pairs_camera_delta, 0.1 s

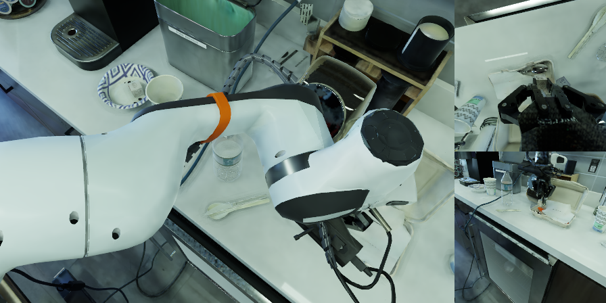R 204 116 675, 8 39 92, -66 -67 34, 30. Camera 752, -1 -45 -89

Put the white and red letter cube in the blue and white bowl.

position x=-65 y=-6 z=-15 rotation rx=-0.9 ry=-0.1 rz=+1.6 grip=-30
